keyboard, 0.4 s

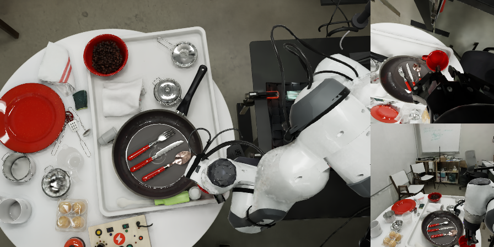R 83 1357 104, -1 100 1, 34 1 -94, 33. Camera 1497, 0 98 22, 100 0 0

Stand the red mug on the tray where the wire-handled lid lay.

> d7 f1 s8
